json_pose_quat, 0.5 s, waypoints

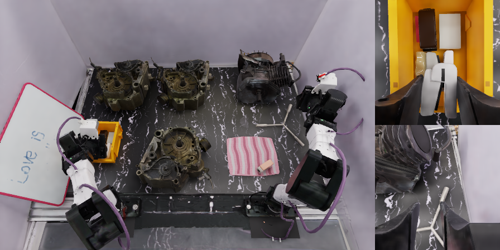R 392 -453 203, 94 -9 -32, -10 -100 -1, 29. L 230 390 69, 74 -2 -67, -2 -100 0, 42. Camera -183 18 949, 51 0 -86, 0 -100 0
{"right": {"position": [0.392, -0.453, 0.203], "rotation": [0.024, 0.811, -0.043, 0.583], "gripper": 0.029}, "left": {"position": [0.230, 0.390, 0.069], "rotation": [0.004, 0.913, -0.011, 0.408], "gripper": 0.042}}

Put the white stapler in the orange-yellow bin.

{"right": {"rotation": [0.023, 0.811, -0.043, 0.583], "gripper": 0.028}, "left": {"position": [0.237, 0.390, 0.057], "rotation": [0.005, 0.908, -0.011, 0.419], "gripper": 0.026}}
